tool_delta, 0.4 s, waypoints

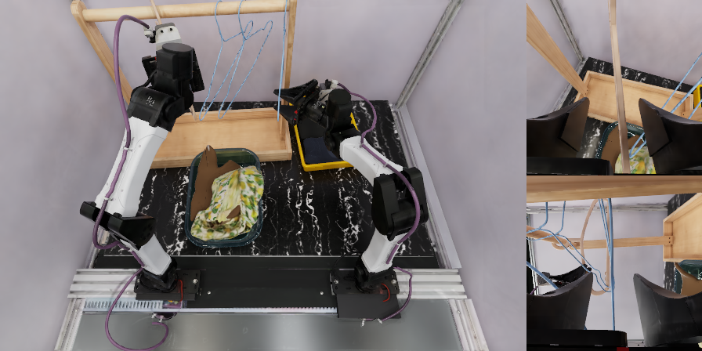R 38 630 632, -74 1 68, 1 100 -1, 56. L -235 519 601, -31 29 91, 95 0 32, 68. Camera 966, -1 86 50, 100 2 0

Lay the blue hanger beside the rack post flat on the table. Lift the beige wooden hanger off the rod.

R500500500500500500444 L500500500500500500446
